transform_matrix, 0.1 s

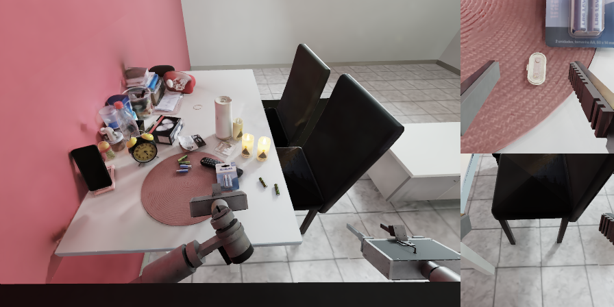R 394 -387 123, 78 3 -62, 2 -100 -2, 92. L 546 51 53, 66 11 -74, 16 -99 0, 49. Base. Camera 143 -2 674, 71 0 -71, 0 -100 -1
right matrix: 0.620 0.018 0.784 0.394 -0.006 -1.000 0.029 -0.387 0.785 -0.023 -0.620 0.123; gripper: 0.092
left matrix: 0.732 0.159 0.663 0.546 0.115 -0.987 0.109 0.051 0.672 -0.004 -0.741 0.053; gripper: 0.049
base: 0.000 0.000 0.000

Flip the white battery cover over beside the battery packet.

right matrix: 0.620 0.019 0.784 0.394 -0.007 -1.000 0.030 -0.387 0.785 -0.024 -0.620 0.123
left matrix: 0.730 0.147 0.667 0.549 0.112 -0.989 0.095 0.049 0.674 0.005 -0.739 0.051; gripper: 0.030
